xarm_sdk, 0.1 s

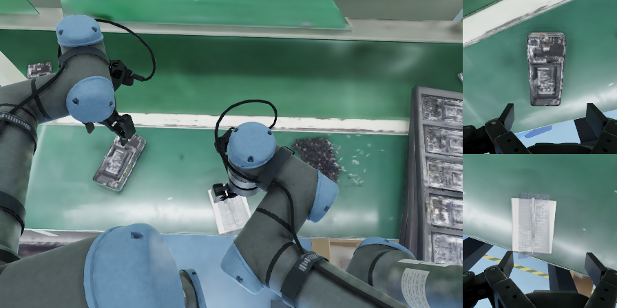R 296 -36 133, 0 0 -100, 33 -94 0, 88. L 425 303 152, -25 9 -97, -34 -94 0, 88. Camera 79 0 958, 36 0 -93, 3 -100 1
right.set_servo_cartesian([296.2, -35.7, 133.4, 179.8, 0.2, 19.2])
right.set_gripper_position(850)
left.set_servo_cartesian([424.9, 303.4, 152.2, -179.9, 15.2, -19.8])
left.set_gripper_position(850)

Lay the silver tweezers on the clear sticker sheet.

finish()
